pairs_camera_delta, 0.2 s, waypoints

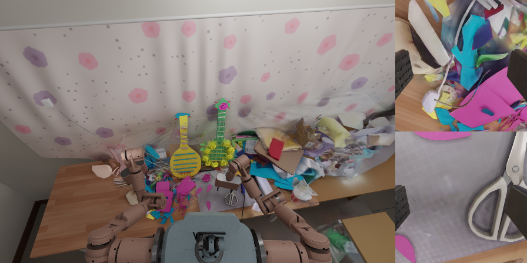R 180 392 1263, -4 61 79, 98 18 -9, 81. L -370 319 1220, 1 60 80, 75 -53 40, 82. Camera 1279, 0 -64 -77

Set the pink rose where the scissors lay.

R: position x=-46 y=-42 z=+14 rotation rx=+2.5 ry=-3.3 rz=-1.8 grip=+1 | L: position x=+2 y=+1 z=+0 rotation rx=-0.1 ry=+0.0 rz=+0.0
